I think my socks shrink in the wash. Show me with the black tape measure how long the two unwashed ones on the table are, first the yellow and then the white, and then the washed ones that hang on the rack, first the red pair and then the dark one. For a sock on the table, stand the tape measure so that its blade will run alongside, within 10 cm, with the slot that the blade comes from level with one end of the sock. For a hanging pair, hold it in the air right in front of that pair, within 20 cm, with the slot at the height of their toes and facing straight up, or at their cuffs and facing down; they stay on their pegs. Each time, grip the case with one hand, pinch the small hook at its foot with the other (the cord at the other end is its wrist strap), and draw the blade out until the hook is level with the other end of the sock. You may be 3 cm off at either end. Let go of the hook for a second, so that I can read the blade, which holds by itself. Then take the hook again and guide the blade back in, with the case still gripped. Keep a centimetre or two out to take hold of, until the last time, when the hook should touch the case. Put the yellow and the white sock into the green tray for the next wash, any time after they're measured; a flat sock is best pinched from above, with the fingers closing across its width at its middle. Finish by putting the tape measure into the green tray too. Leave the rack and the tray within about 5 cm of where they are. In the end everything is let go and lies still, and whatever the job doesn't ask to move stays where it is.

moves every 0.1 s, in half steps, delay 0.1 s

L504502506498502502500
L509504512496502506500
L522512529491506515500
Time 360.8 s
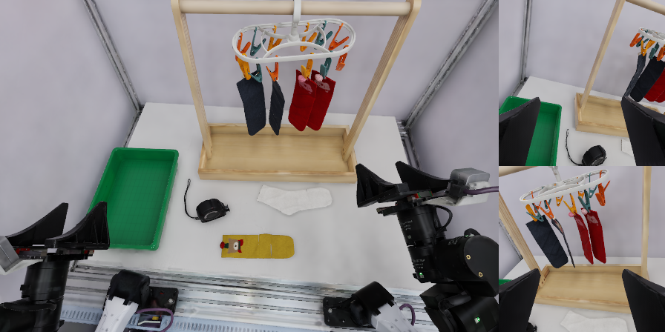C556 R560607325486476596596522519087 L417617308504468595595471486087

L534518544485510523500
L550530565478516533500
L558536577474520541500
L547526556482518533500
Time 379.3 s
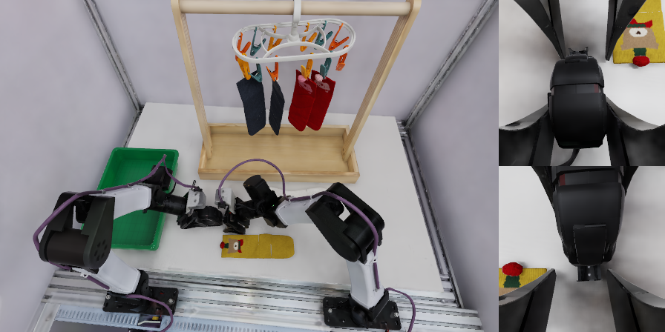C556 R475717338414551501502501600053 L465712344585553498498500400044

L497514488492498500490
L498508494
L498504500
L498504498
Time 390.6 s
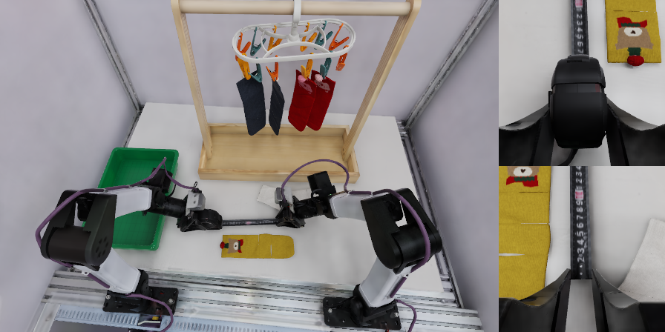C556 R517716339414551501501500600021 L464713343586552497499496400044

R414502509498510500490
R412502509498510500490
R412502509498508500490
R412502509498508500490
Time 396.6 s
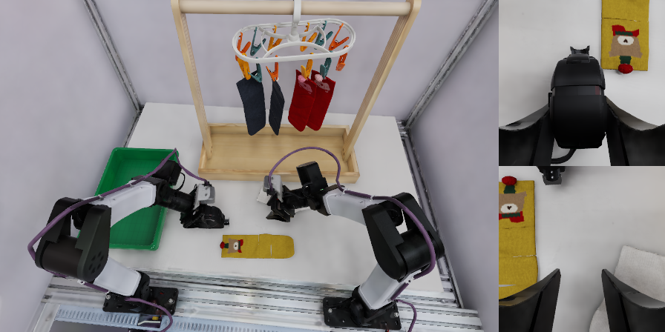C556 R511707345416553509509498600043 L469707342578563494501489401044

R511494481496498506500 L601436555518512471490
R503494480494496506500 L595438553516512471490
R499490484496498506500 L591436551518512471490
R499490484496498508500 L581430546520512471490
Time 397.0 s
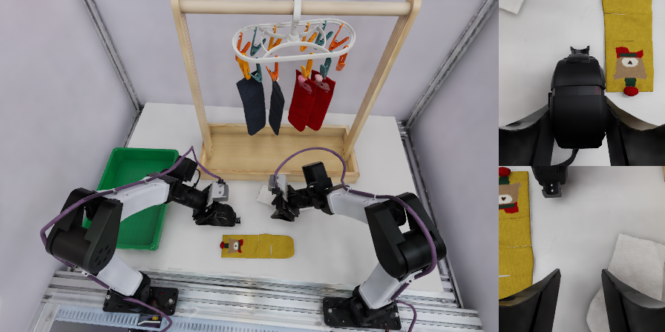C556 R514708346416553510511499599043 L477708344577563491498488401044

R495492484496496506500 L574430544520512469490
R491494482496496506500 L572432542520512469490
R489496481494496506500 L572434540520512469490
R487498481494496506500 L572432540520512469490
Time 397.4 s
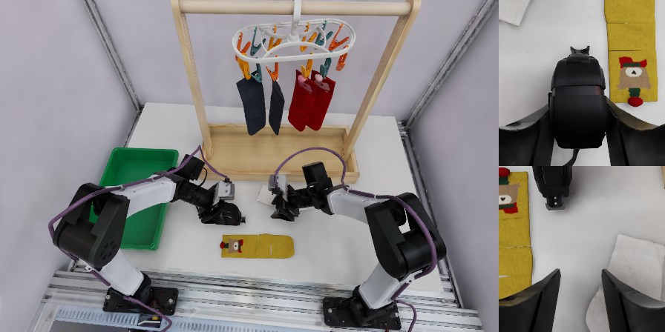C556 R514708346416553510511498599043 L481709345577563489496488401044

R487500481494496506500 L572430538520512469490
R487502479492496506500 L568428540520512469490
R487504475490496505500 L564432539518512469490
R487508473488496505500 L560434537518510469490
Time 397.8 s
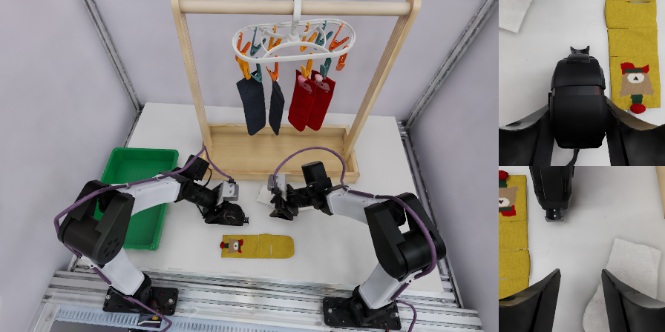C556 R513707346415552511510496599043 L483710345577563488495488401044

R489508473488496503500 L558434535518510469490
R491508474488498503500 L556432533518510469490
R495506478490498503500 L556430533518510469490
R497506478490498503500 L554430531518510469490
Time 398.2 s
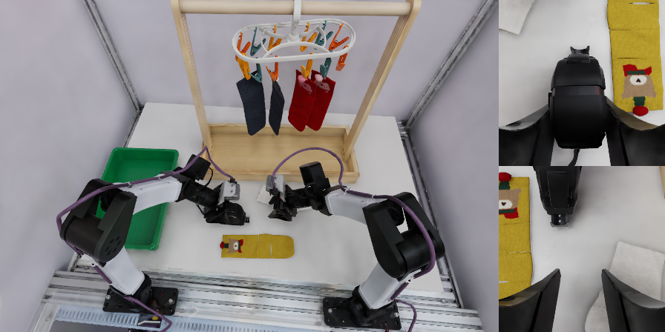C556 R512708346415552510509497600043 L484711346577563489495488401044

R497506480490498503500 L554430531518512469490
R497506480490498503500 L554430531518512471490
R497506480490498503500 L552434529516512471490
R497506482492498502500 L543444520513510473490
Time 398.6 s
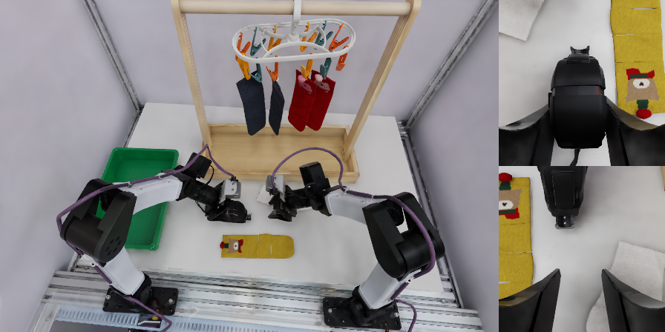C556 R512708345415552509509498600043 L486708348578562490494492401044

R497502486494498502500 L530460506507508478490
R498500492 L520474493499508482490
L513480487497506488490
L509486487497506490490
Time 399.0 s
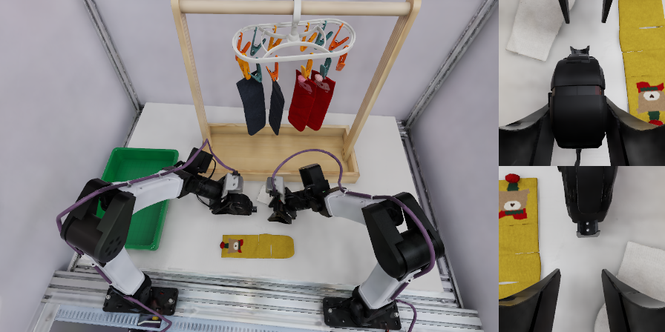C556 R511708343414551507509501600043 L490703351582556492491497400044

L504490492498504494490
L502494494
L498498498
hold
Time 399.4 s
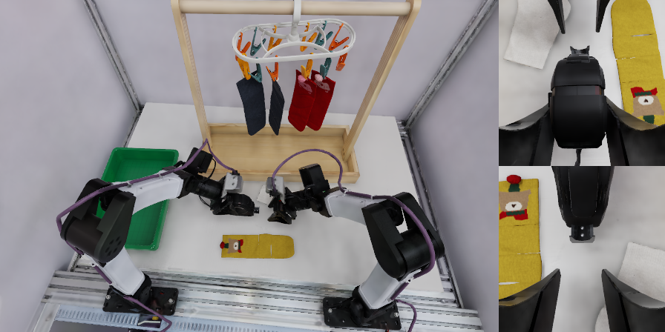C556 R511708343414551507508501600043 L491702350584553489489496401044

hold
hold
R498500504502502502510 L498502502502498502490
R494500508504502502510 L500502504504498500490
R489506511504502502508 L502508506
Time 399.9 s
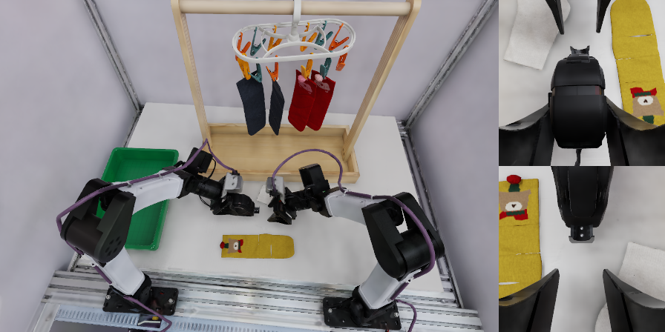C556 R511708343414551507509501600049 L491702350584553489489496401044

R483512513 L502514508
R477520513 L502526506
R475522513504504502500 L500538502
R473524513506504500500 L500550498
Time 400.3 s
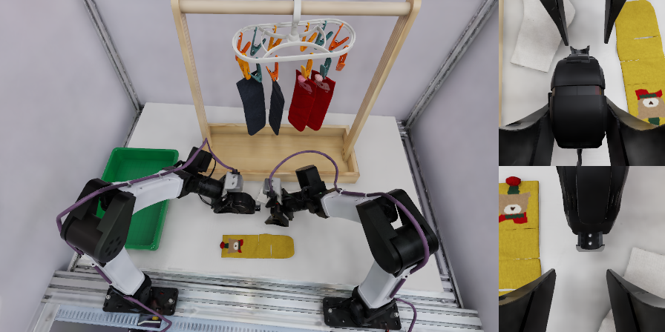C556 R508711343414550505507502600053 L492701352585552491489500401044

R477524515506506500500 L498562492496498504490
R485520517506506498500 L495562488492498506490
R491518519506506498500 L495562486492498506490
R493514516506506498500 L495556488492498506490
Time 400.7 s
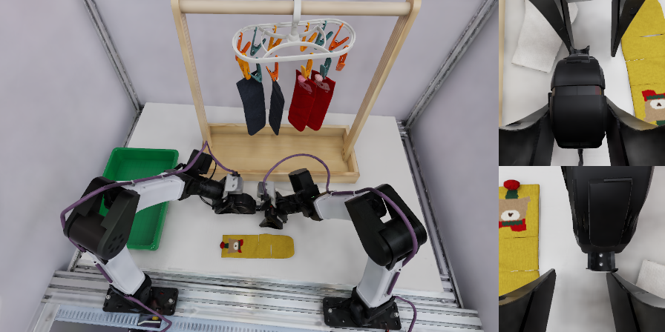C556 R504714342413550504506504600053 L492704352586551491489502401044

R493514516508506498500 L495556490492498506490
R493508514508506498500 L495552490492498506490
R495506512508504498500 L495552488492498506490
R499506512506504498500 L493552486492498506490
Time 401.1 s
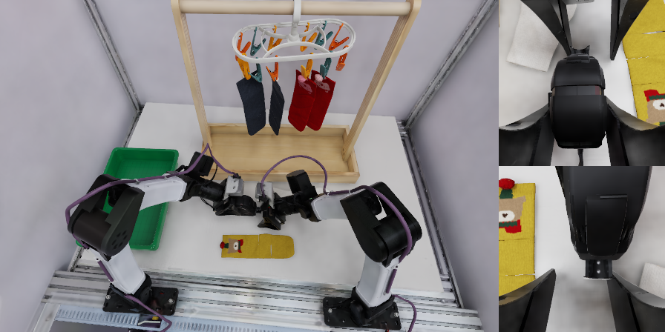C556 R503716342413550504507503600053 L493707352585551491489501401044

R499508510504504498500 L493552486492498506490
R501506512504504498500 L491552484490498507490
R501504512504504498500 L491550484490498509490
R501502512506504498500 L491544484490498507490
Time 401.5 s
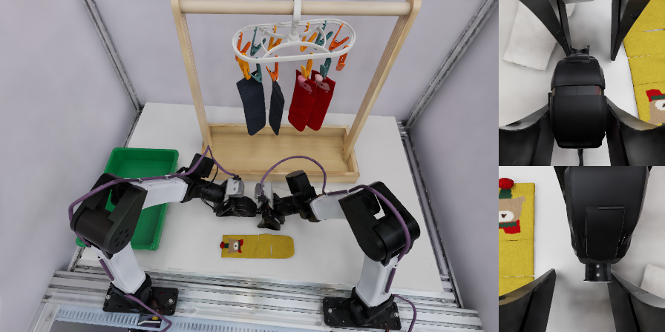C556 R503717342414550504507503600053 L493709352585551491489501401044

R501502512506504498500 L491542484490498507490
R501502512506504498500 L491540484492498506490
R503502512504504498500 L491540484490498507490
R503502510 L491540484490498507490
